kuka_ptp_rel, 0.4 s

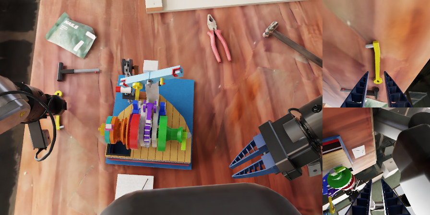R joints -15 -93 8 -120 38 -78 -139, 199 -162 248, -30 74 -61, -88 2 47, 19. L joints -73 74 -85 -98 -104 -49 40, 451 296 31, 27 -4 -96, -3 100 -5, 31. Camera 134 -7 775, 37 -3 -93, -7 -100 0

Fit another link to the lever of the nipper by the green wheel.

R: GRIP(19.4)
L: PTP_REL {A1 0.68, A2 -1.33, A3 -0.32, A4 1.64, A5 -0.46, A6 0.83, A7 0.20}
L: GRIP(31.3)
